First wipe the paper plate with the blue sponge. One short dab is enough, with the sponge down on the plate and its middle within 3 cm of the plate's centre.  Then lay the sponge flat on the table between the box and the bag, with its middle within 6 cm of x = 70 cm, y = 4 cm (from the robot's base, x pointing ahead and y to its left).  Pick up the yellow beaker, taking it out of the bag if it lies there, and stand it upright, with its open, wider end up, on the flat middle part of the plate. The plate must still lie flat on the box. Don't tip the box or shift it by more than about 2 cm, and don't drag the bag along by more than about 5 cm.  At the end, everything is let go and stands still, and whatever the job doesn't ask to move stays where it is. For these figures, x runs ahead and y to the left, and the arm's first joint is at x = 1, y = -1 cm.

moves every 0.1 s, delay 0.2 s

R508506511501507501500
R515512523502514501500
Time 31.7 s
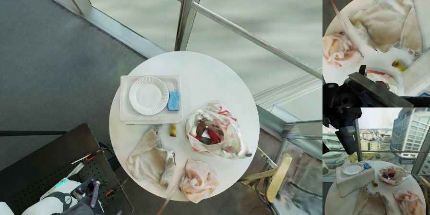C581 R461611196524597498444515582084e339538142

R517512525502515501500
R522515532502518502500
R527515535502521503500
R526512530502518503500
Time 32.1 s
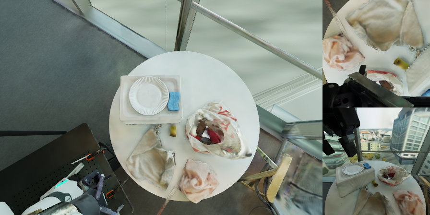C581 R463614201524597497455513588084e344535145

R528513532502519503500
R530515535503521503500
R526512530502518502500
R527514534502519503500
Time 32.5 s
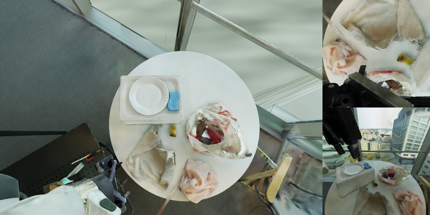C581 R469618209522598495472511595084e353528154

R529515536503521503500
R526512532503518502500
R528514535503519502500
R529516537504521502500
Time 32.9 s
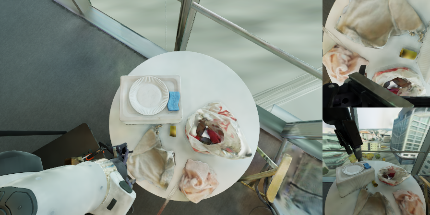C581 R475623217519598493489509599084e365524162

R525513532503518502500
R527515534503519503500
R529516536503521502500
R527513531503518502500
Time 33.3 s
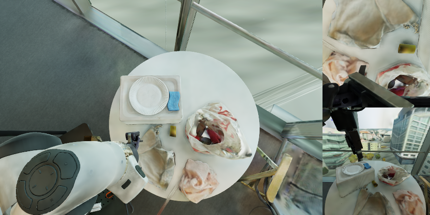C581 R480627226516598493507506600084e376522168

R529515534502519502500
R531516536502521502500
R527513530502518501500
R528515533502519501500
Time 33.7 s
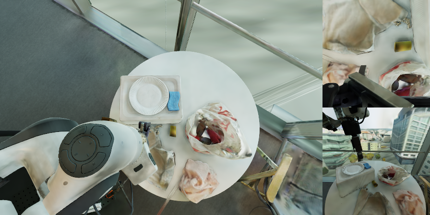C581 R486631235513599493526503596084e388522173

R529516534502521502500
R526513529501518501500
R527516532501519502500
R528518533501520503500
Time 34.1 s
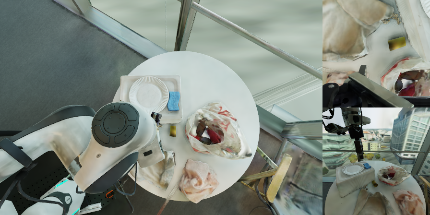C581 R492636244511599494544501590084e400524178

R523515529501517502500
R524518531501518503500
R524520533501521503500
R520517528500518502500
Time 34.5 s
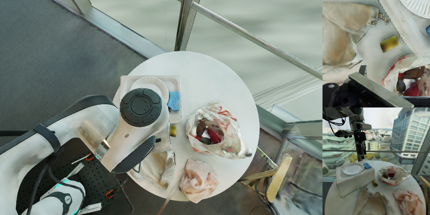C581 R498640250509599495557499582084e410528181

R522520530500519502500
R523524531500521502500
R521520525500517502500
R522524526500518502500
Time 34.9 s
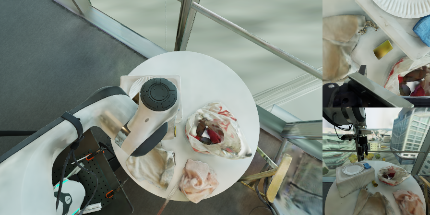C581 R503647259506600496573498568084e420534186

R523528527501520502500
R520523523500518502500
R520526523500518502500
R519526523500518502500
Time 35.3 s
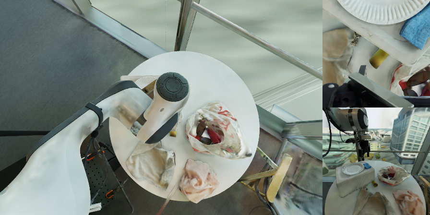C581 R508654266503600498584499554084e428540191

R518525522501518502500
R514518517500513501500
R512515515501511501500
R511513514501510501500
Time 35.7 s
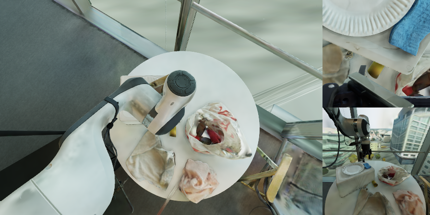C581 R512662271501600498592499540084e434547195

R510511513501510501500
R509511512501509501500
R507510512501508501500
R507509511501508501500
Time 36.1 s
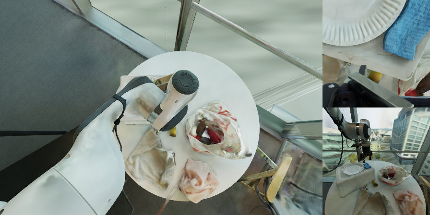C581 R514666273501600499594500533084e436550197

R507508511501508501500
R507508511501507500500
R506507510501506500500
R505505508501505500500
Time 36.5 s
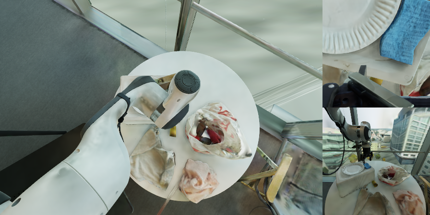C581 R515668274500600499596500528084e438553199

R505502507501504500500
R505500506501503500500
R504500506
R504500506
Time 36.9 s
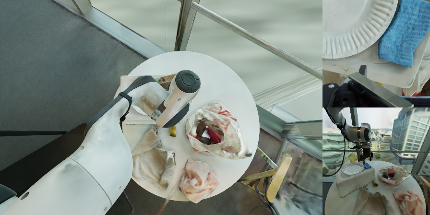C581 R515670275500600499597501525084e438554200

R503500505
R502500504
hold
hold
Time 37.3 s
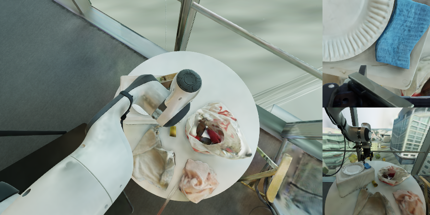C581 R516670277500600500597500523084e439555200

hold
R499500498
R499500498
R499500498
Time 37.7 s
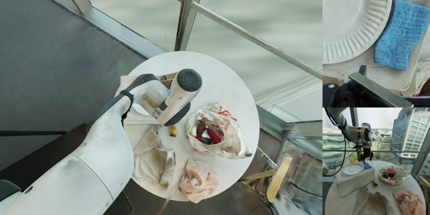C581 R517670277500600500597500523084e439555200

R498500499
R498500499
R498500499
R498500499
R498500499
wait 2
R499506498507500502500
R500512497514500504500
R502519496520499504491
R503522494522498504491
R502527494517498503494
R500531497511498501500
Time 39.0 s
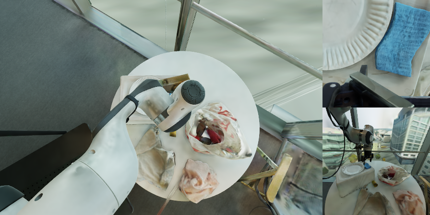C581 R517674277495599514598502522075e441556197

R499528502506498499500
R498523507504498498500
R499515508503498498500
R501509506503498498500
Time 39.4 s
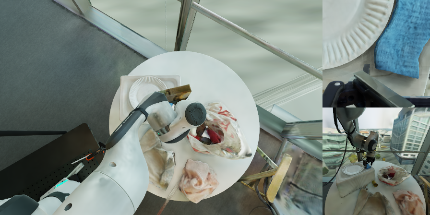C581 R516683275493598521598502522076e445558194

R503503504502498498500
R503501504502498498500
R504499504502498498500
R504499504502498498500
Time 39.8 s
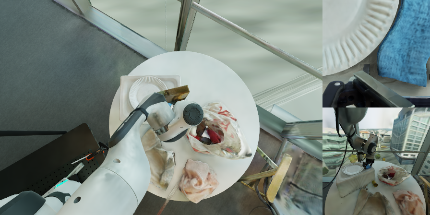C581 R516686275493597521598503522076e446560194

R504499504502498498500
R504499504502498498500
R503500503502499498500
R502500502
R501501501501500499460
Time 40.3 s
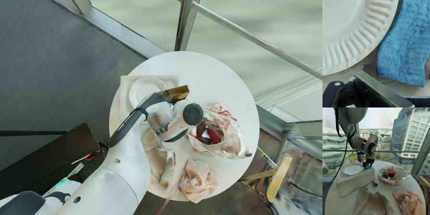C581 R516685276494597522597501523076e446560194

R500501500501500500460
R499501499500500500460
R499500499500500500460
R499500498500500500460
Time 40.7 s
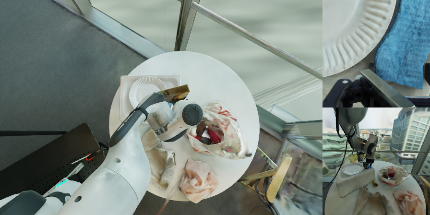C581 R517686276494597523597500524056e446560194

R499500498500500501460
R499500498500500501460
R499500498500500500460
hold
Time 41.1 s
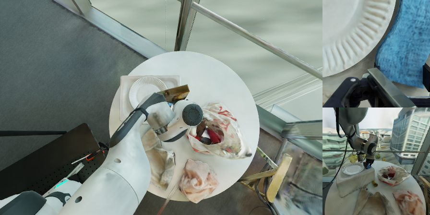C581 R517685276494597523597500523051e446560194

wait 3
R499494499
R499489499
R499474499
R499460499
R498463498
R496471496
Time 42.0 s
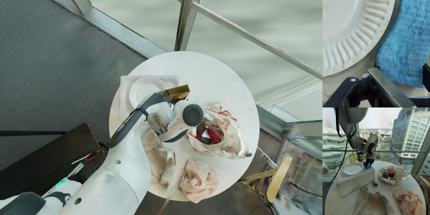C581 R518683277495597524597499523051e445559194

R495483496
R495492496
R495495496
R496495497
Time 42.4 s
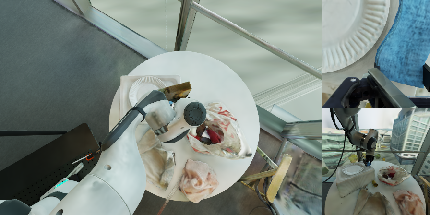C581 R518677277496597524597498524051e443556193

R498493497
R499493498
R500495499
R500498499
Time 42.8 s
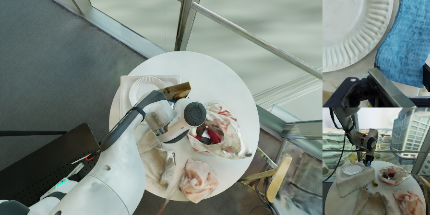C581 R517676276495597523597500524051e443555193

hold
R500502500
R500502500
hold
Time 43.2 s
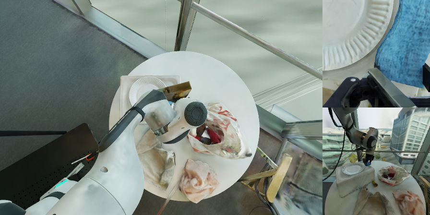C581 R516675276494597523597500524051e443554192

hold
R502501501
R502501501
R502501501
R502501501
R502501501
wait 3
R501500502
R501500502
R487500505
R472500509
R459500511
R449499511
R445496509
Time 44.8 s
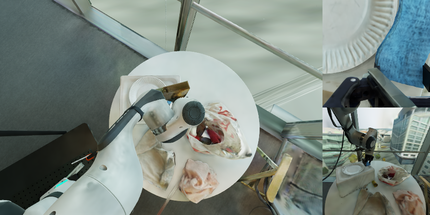C581 R513676278494597524597500524051e441553193

R445494506
R445494504
R447495503
R450497502
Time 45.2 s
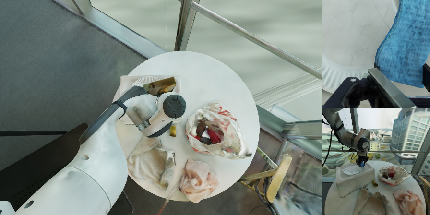C581 R498677283494597524597500525051e437549195

R461497500
R473504498
R482509497
R488513497
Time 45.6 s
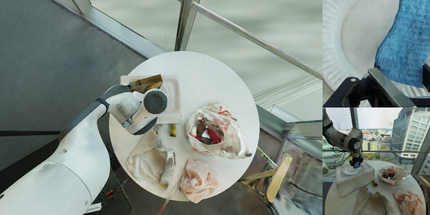C581 R486678286494597523597500525051e432546196

R491515498
R493514500
R494514501
R494514502
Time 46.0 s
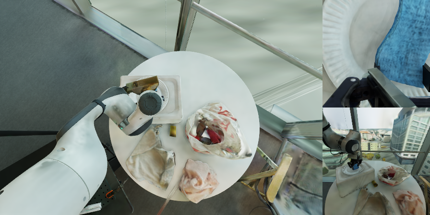C581 R484681285494597523597500524051e432546197

R495513502
R495513502
R495511502
R496508501
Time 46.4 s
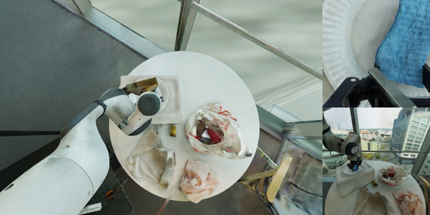C581 R483684285494597523597500524051e433547198

R497506501
R497505501
R497505501
R497505501
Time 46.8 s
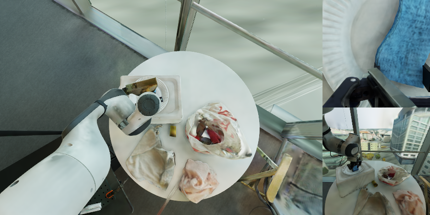C581 R483685285494597523597500524051e433548198

R497505501
R497505501
R497505500
R497504500
R497504499
R497504499
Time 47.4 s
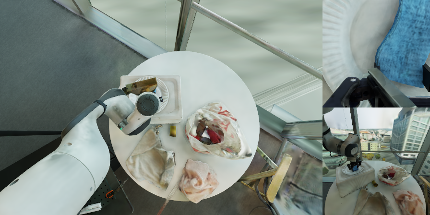C581 R483685285495597524597500523051e433547198

R501483495
R504461490
R513459478
R520459466499498501490
R523467457499497502490
R524477452499495502490
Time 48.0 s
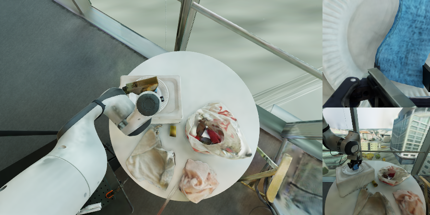C581 R486679283496597524597498522051e432545196

R523485453500494502490
R521488455500494502490
R512489468500495502490
R512489468500495502490
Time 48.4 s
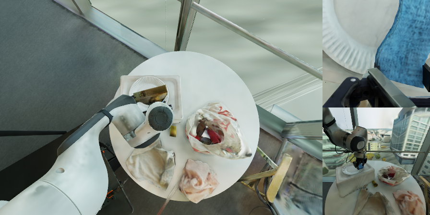C581 R496676270496597523597498524051e431542190

R514488467501494502490
R519487462501494502490
R515487468501495502490
R516487467500495502490
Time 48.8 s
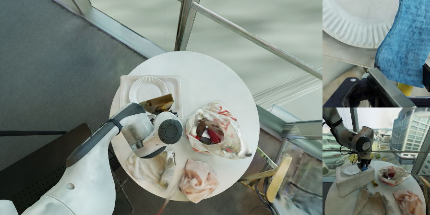C581 R501676261495597522596499527051e433542187

R518487466500494502490
R522487463501494502490
R518487471501495502490
R520487470501495502490
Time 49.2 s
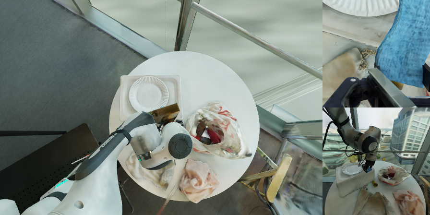C581 R506676252495597522596499529051e434542183

R521487469501494502490
R524488466501494502490
R519489473502495502490
R521491472502495503490
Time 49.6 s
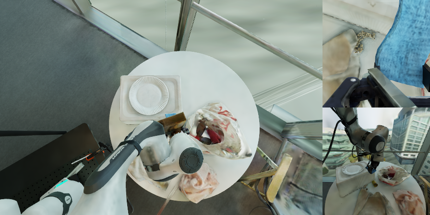C581 R513676241494598521595499532051e435542180

R522493471502494503490
R527495467502494503490
R522496476502495502490
R523502475502495502490
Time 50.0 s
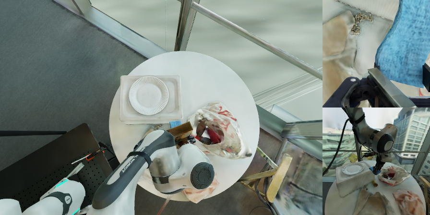C581 R519675231493598520594499535051e437543177

R523507474502494502490
R526511470502494503490
R521508477502495503490
R521514478502495502490
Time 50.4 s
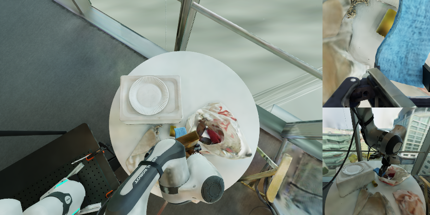C581 R525678222493598520593499537051e440545174

R520521480502495502490
R521527478502495502490
R518521483502496502490
R516526487502496501490
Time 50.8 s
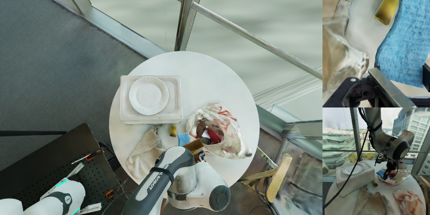C581 R530684215491598520592500539051e445550172

R515530490502496500490
R515536491501497500490
R514528493501497500490
R513531495501497500490
